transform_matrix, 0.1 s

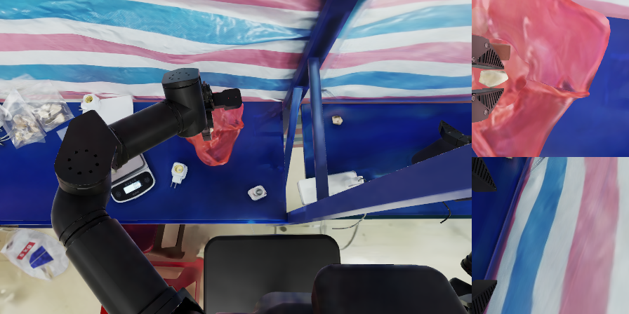R 484 -440 158, 75 32 -58, 38 -92 -2, 108. L 480 248 20, 0 0 -100, -99 -15 0, 25. Camera 172 155 951, 23 0 -97, 0 -100 0
right matrix: 0.539 0.382 0.751 0.484 0.205 -0.924 0.323 -0.440 0.817 -0.020 -0.576 0.158; gripper: 0.108
left matrix: 0.152 -0.988 -0.002 0.480 -0.988 -0.152 0.004 0.248 -0.004 0.001 -1.000 0.020; gripper: 0.025

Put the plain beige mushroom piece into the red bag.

left matrix: 0.152 -0.988 0.000 0.480 -0.988 -0.152 0.004 0.248 -0.004 -0.001 -1.000 0.020; gripper: 0.038
